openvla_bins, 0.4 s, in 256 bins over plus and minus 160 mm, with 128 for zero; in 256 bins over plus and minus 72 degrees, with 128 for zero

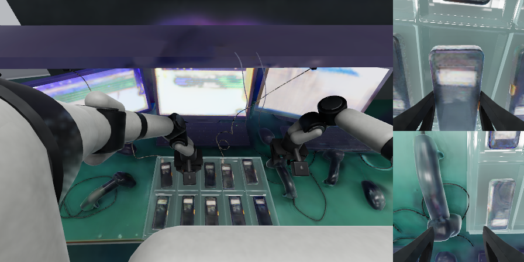R 301 111 691, -1 70 72, -100 -1 0, 52. L -30 155 758, 0 70 72, -100 5 -5, 45. Base. Camera 695, 0 -70 -72

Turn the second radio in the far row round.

128 128 128 128 128 128 148 127 118 131 128 122 122 0 128 128 128
